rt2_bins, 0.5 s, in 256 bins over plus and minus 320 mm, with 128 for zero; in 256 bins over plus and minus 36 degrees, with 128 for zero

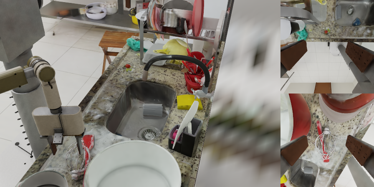R 480 -386 154, 10 -8 -99, -96 -28 -7, 84. L 408 371 360, -1 -1 -100, -2 -100 1, 84. Camera 921 -913 912, -25 74 -62, 95 32 0

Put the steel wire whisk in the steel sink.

0 128 128 123 130 126 115 0 128 128 128 128 128 128 0
